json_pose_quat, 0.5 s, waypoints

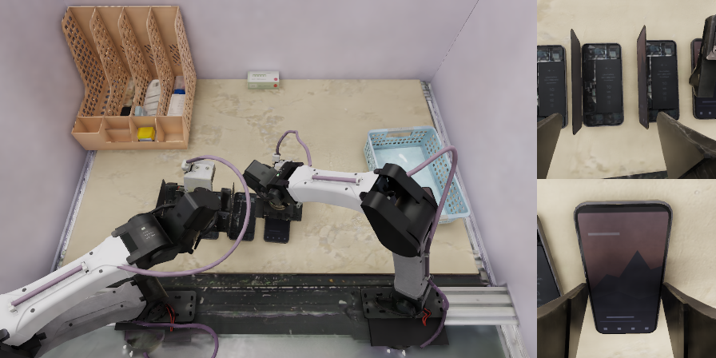R 235 -4 17, 31 -4 -95, -12 -99 0, 70. L 202 175 149, 77 -9 -63, -12 -99 0, 88. Camera -111 33 859, 48 -1 -88, -2 -100 1
{"right": {"position": [0.235, -0.004, 0.017], "rotation": [0.011, 0.986, -0.057, 0.157], "gripper": 0.070}, "left": {"position": [0.202, 0.175, 0.149], "rotation": [0.023, 0.901, -0.054, 0.431], "gripper": 0.088}}

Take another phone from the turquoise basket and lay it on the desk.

{"right": {"position": [0.234, -0.006, 0.017], "rotation": [0.017, 0.986, -0.056, 0.156], "gripper": 0.088}, "left": {"position": [0.202, 0.175, 0.148], "rotation": [0.022, 0.901, -0.054, 0.430]}}
